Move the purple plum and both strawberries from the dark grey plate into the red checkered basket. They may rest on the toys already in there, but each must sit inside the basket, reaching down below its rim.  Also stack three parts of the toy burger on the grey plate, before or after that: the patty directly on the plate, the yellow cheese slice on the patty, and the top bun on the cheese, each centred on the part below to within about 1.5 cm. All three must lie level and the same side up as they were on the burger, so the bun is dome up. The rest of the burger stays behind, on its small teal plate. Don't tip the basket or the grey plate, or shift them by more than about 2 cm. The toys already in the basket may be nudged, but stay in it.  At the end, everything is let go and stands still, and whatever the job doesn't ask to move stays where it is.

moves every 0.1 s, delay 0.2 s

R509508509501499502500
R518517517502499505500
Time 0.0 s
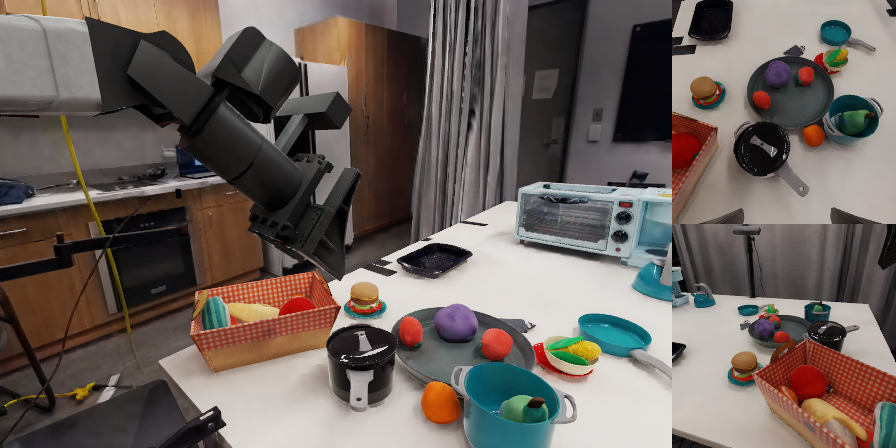C515 R495540347557567548564500423073

R526525526502498507500
R521524521502498507500
R520525521503498508500
R521522523505498509500
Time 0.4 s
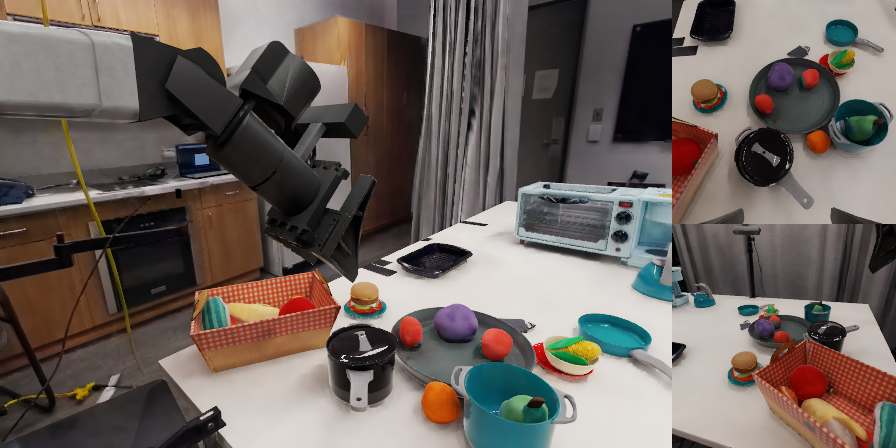C515 R500545353553569549565503424073

R527526529506497511500
R520523523504498510500
R518525522504498511500
R518524524505497512500
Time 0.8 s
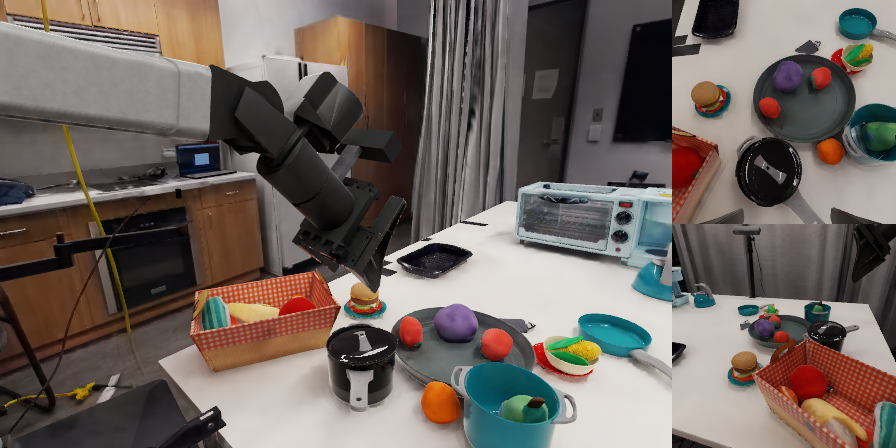C515 R506550359548571552567509426073

R524528528506497514500
R518526520505498512500
R516529519504498513500
R516528522505497514500
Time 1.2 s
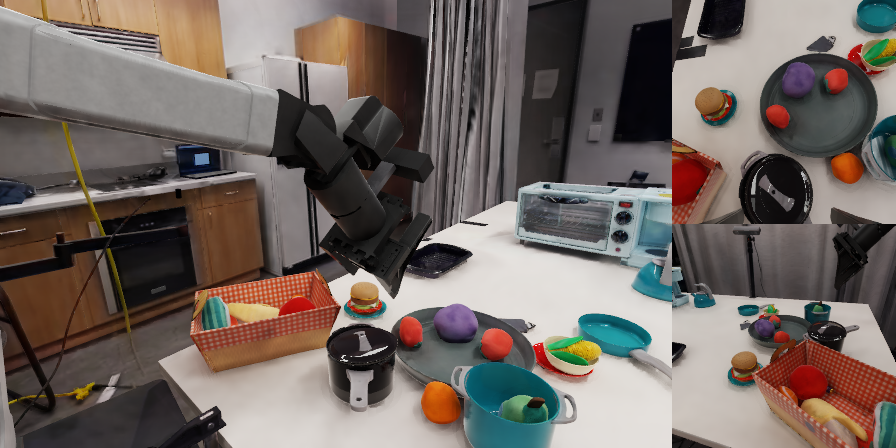C515 R513556366540572556568518429073

R522530527505496515500
R513530518503498514500
R510534515502498516500
R509534516502498517500
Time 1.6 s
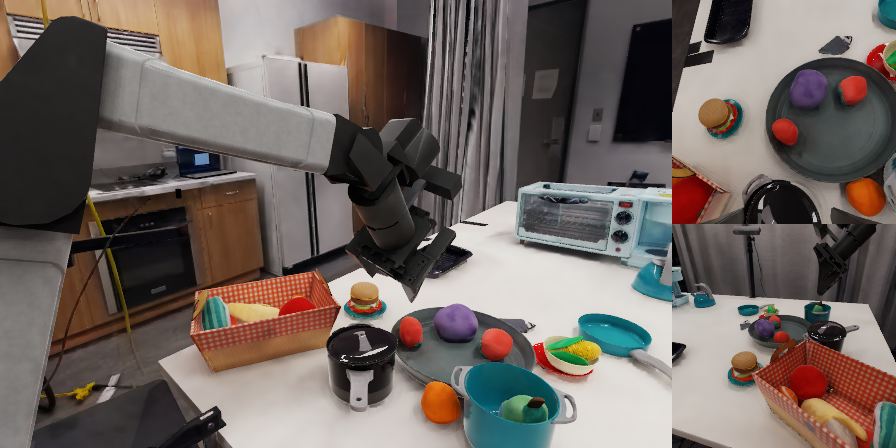C515 R521561374533572561569526432073

R515535521502498516500
R508535513501498515500
R502536509499499515500
R499532507499499514500
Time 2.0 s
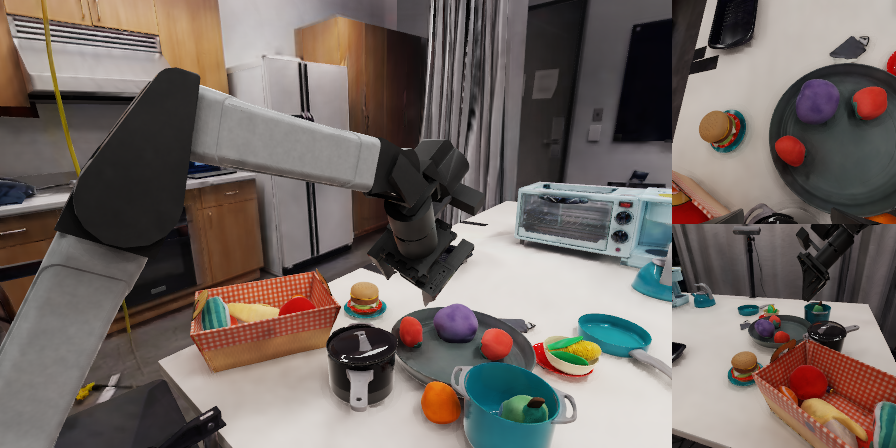C515 R528566382526571565569534436073

R501529508499500512500
R500529506498500511500
R497529503497501511500
R495529502497500511500
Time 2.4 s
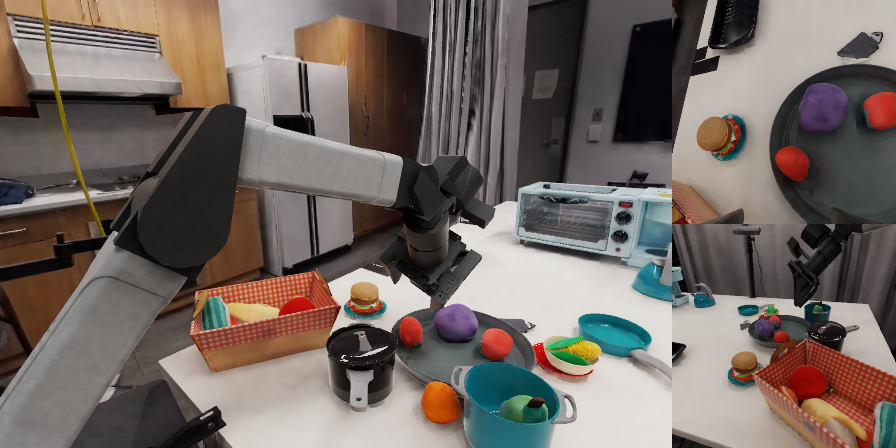C515 R532571387522571567568538437073

R494528502497500511500
R494528502497500511500
R494528502497500511500
R493528502497500511500
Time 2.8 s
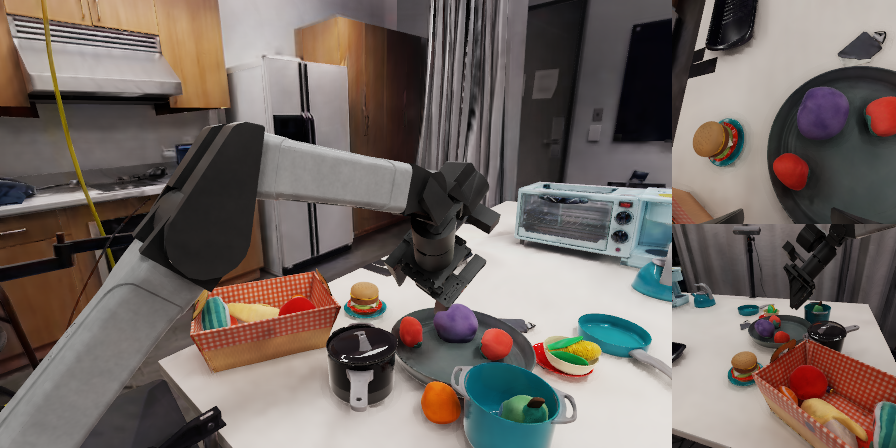C515 R534573389521571568567539438073

R491526500497500510500
R489525498497500510500
R489523497497500510500
R489523497497500510500
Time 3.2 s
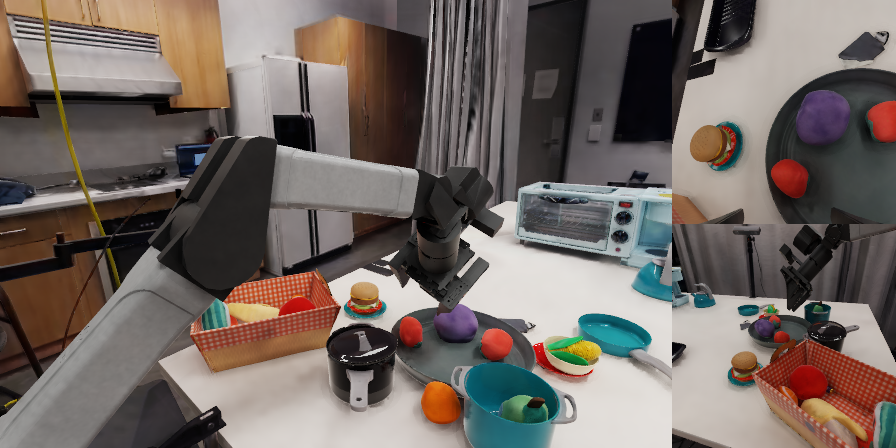C515 R535574390520571568567540438073

R489523497497501509500
R489523497496501509500
R491522497496501508500
R492518496497500507500
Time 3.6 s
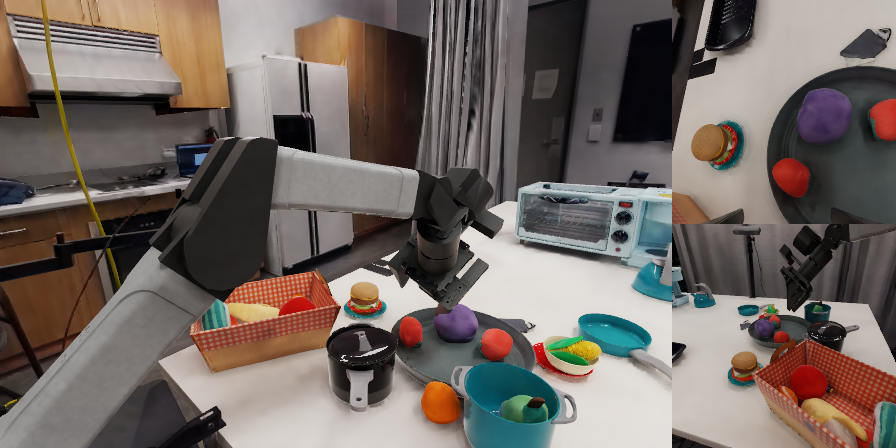C515 R535575390519571568566542438073

R495510497498500504500
hold
R500495501
R501495501
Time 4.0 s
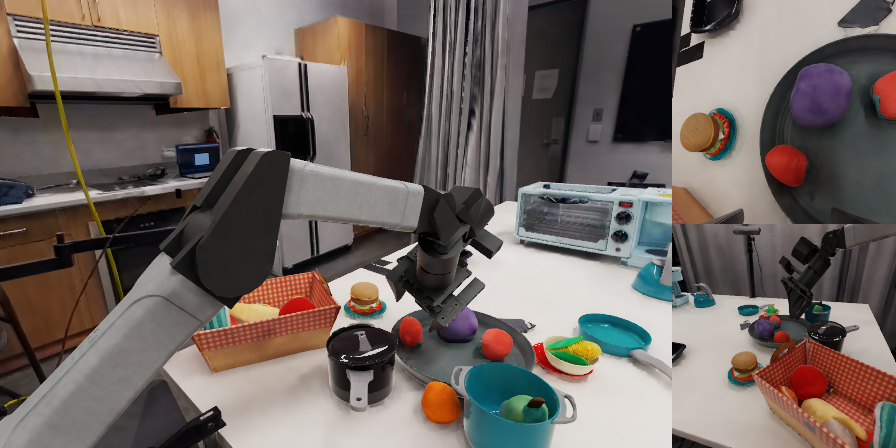C515 R532581389514575565563544436073

R502495501
R502495501
R502495501
R501496501
R502495501
R502496501
R502496500
R503507508501500499495
R504517516501500499495
R506526522
R506533525
R503536523
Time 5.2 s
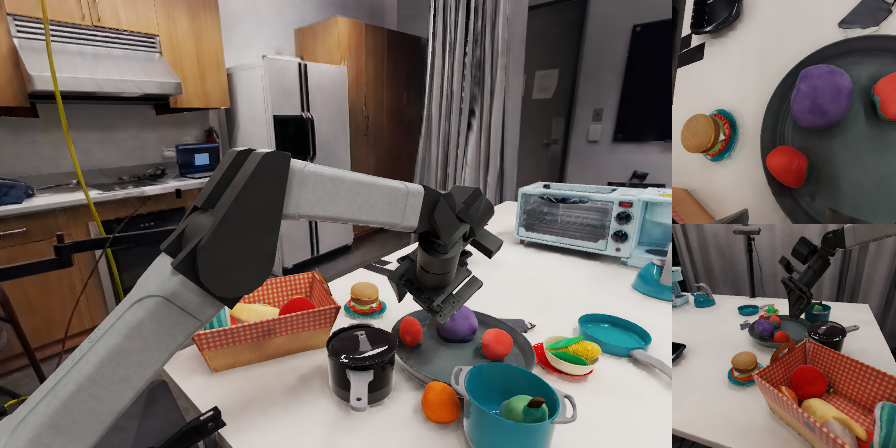C515 R533581391514574566563544436067

R503532518
R506525514
R508519512500502497500
R509517511500502497500
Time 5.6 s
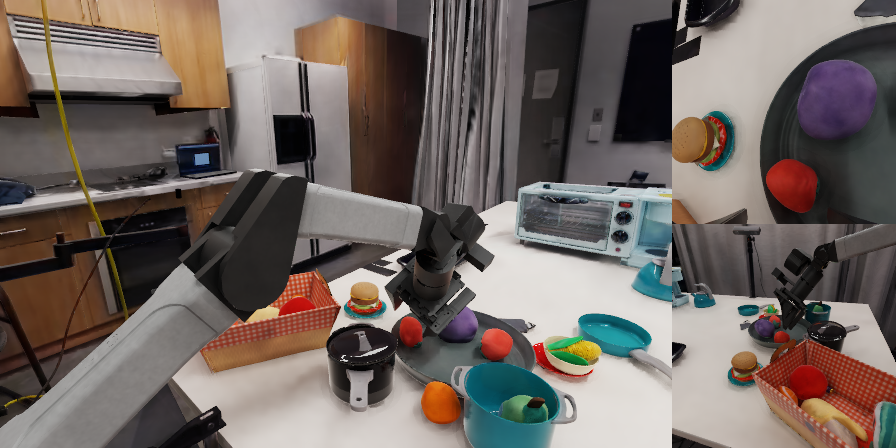C515 R532589396512574566563546437067

R507517509499502498500
R506519508
R504521508
R504522508
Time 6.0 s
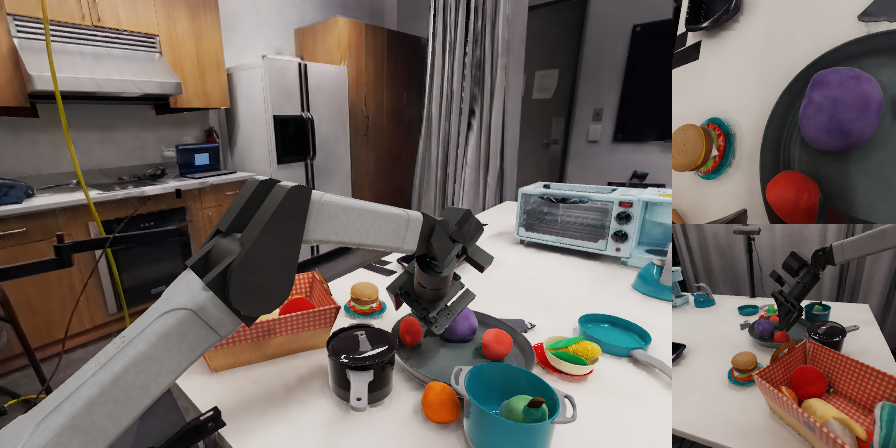C515 R533590399513573567563546437067

R505521508
R504518506
R504515504
R504514503
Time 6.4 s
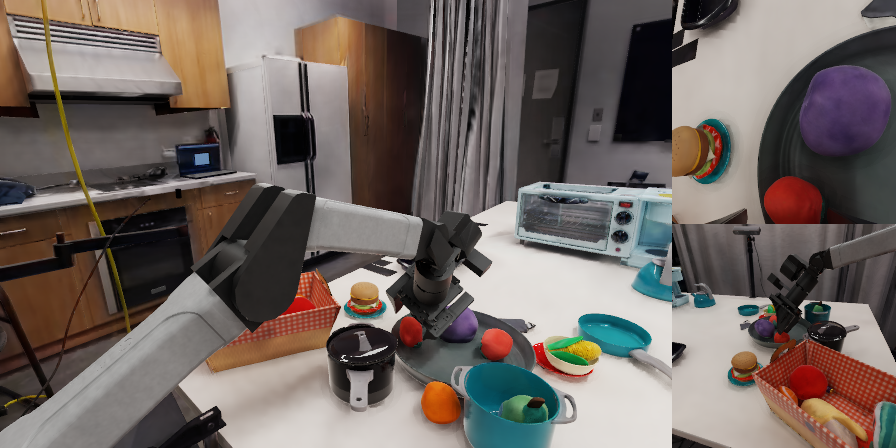C515 R533593400513574567563546437067

R505514503
R504514503
R503512502
R501509501
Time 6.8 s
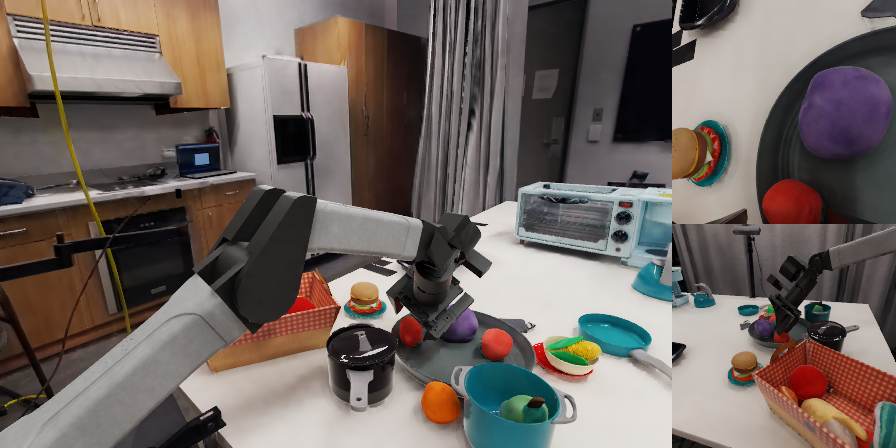C515 R534594401514574566563545437067

R501504500
hold
hold
hold
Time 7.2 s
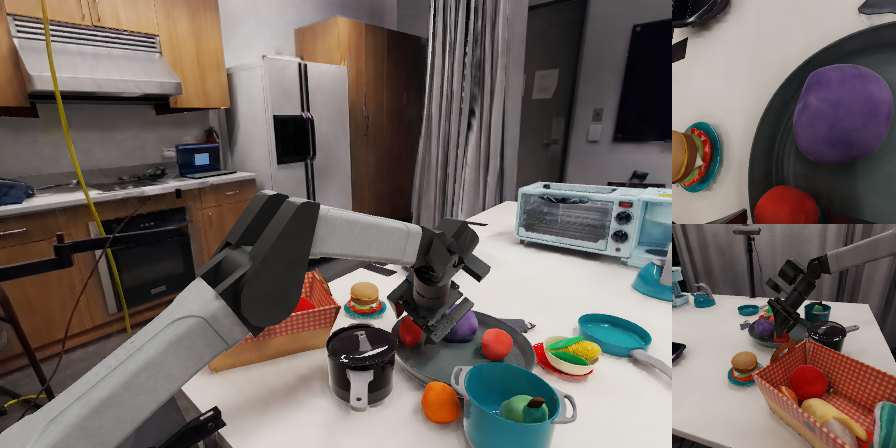C515 R534596401515574565563544436067

hold
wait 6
R499501499500499500460
R499501499500499500460
R499501499500500500460
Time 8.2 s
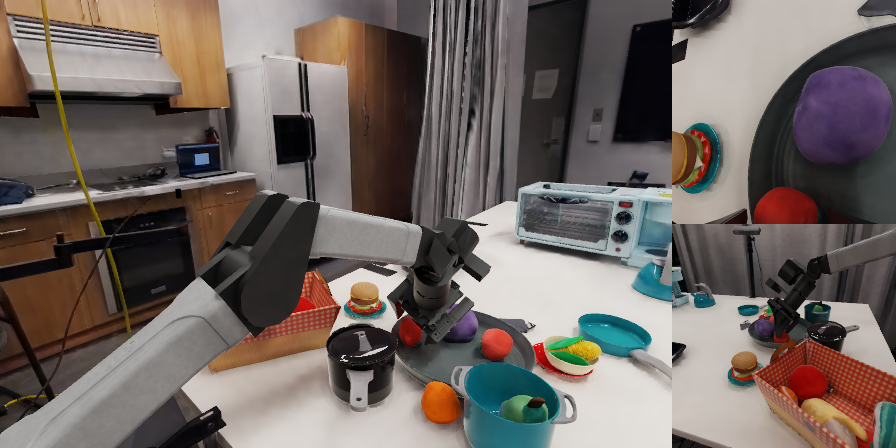C515 R534596401515574565563544436054

R499501499500500500462
R499501500500499500462
R499499499500499500462
R498485498
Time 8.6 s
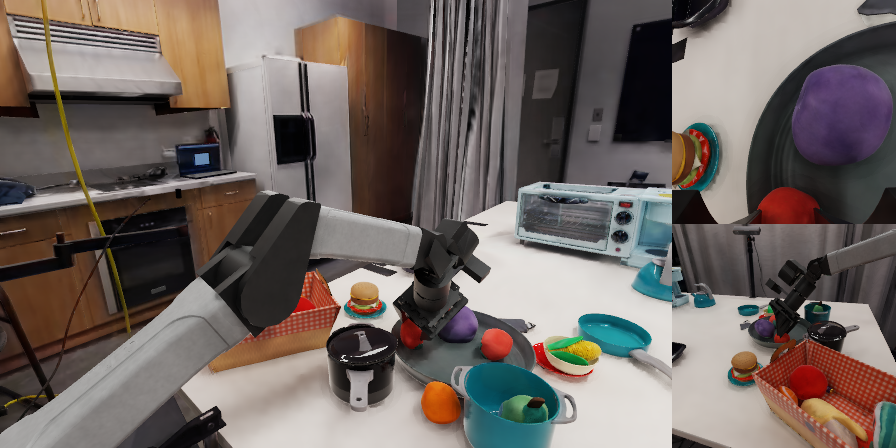C515 R534597401515574565563544436039

R498471497
R493451495
R489432494499500499490
R482420494499500497490
R486427495500501496490
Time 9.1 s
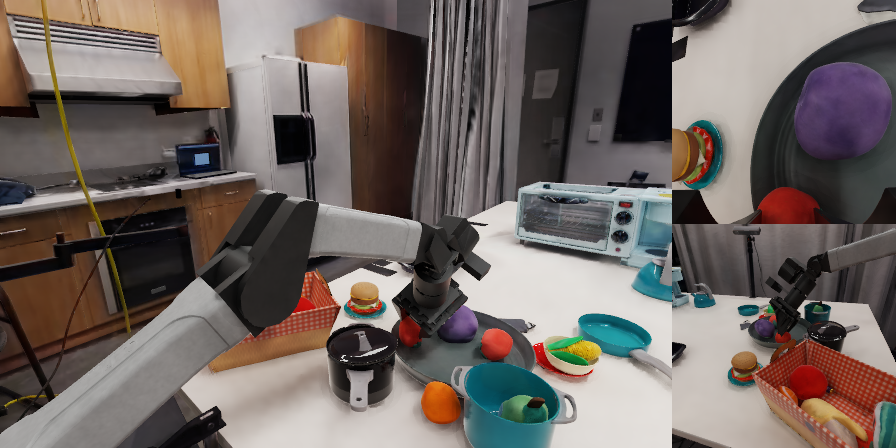C515 R533594400513576564562544435039

R483421496499501493490
R478427498498502493490
R471433497495502494490
R466438497495503494490
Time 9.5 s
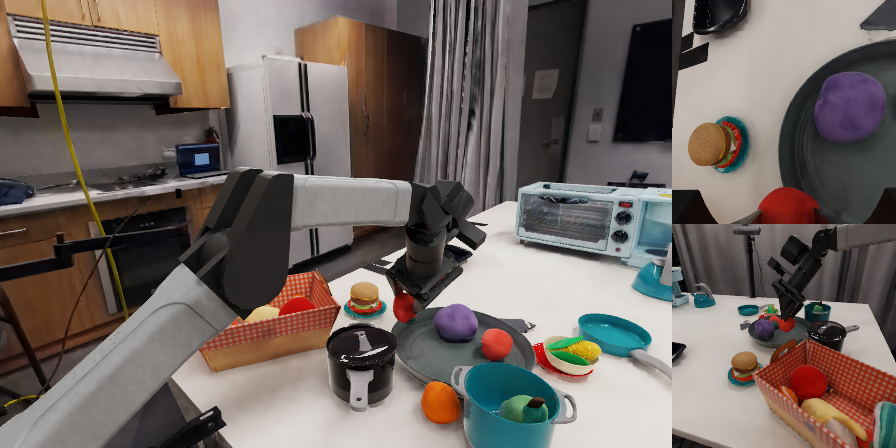C515 R529579399514577563562542434039

R464443496495504494490
R462450494495505493490
R461458493494505494490
R459467494493506494490
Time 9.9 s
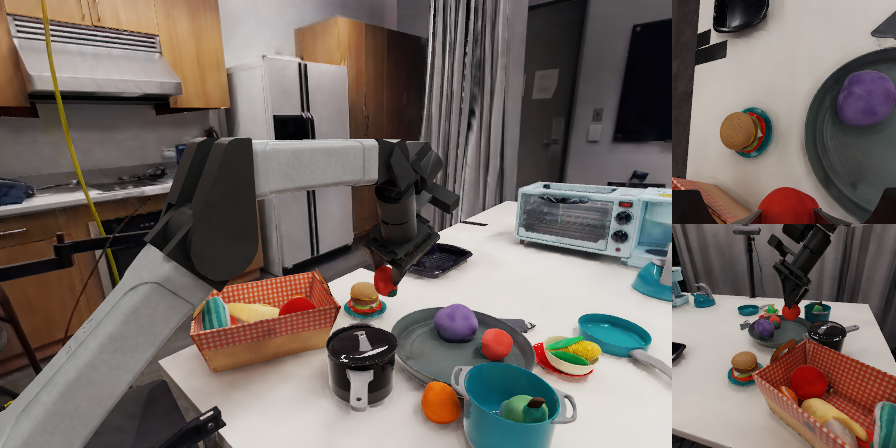C515 R518565400519579558565535432039

R458471496493506494490
R469477495495505495490
R469479496495506494490
R468481495495506493490
